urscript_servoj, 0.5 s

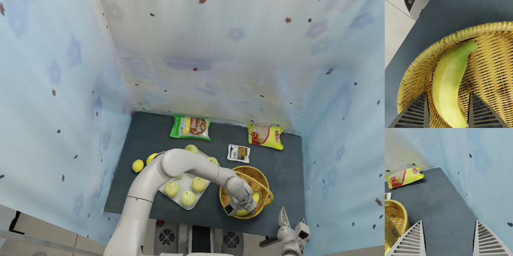R joints -159 -18 20 -161 48 -9 -35, 253 -393 150, 74 -31 -60, -46 -88 -10, 85. L joints -27 -10 124 -93 37 -23 -32, 312 -223 39, 7 -30 -95, 82 56 -11, 68. Camera -4 53 1374, 48 1 -87, 4 -100 1
servoj([-2.7797, -0.3209, 0.3548, -2.8014, 0.8426, -0.1603, -0.6143]) # right
rq_move(75) # right
servoj([-0.4639, -0.1677, 2.1688, -1.6267, 0.6510, -0.3980, -0.5603]) # left
rq_move(110) # left

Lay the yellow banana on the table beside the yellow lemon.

rq_move(72) # right
servoj([-0.4218, -0.1488, 2.1468, -1.6246, 0.6918, -0.4127, -0.5847]) # left
rq_move(146) # left
